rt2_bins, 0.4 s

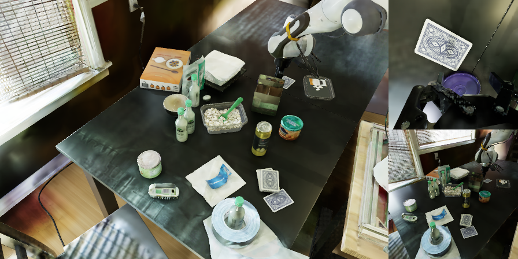R 515 -422 21, 6 1 -100, -19 98 0, 88. Camera 356 819 955, 30 -61 -73, -90 -44 0

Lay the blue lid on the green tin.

0 128 128 128 128 128 128 0
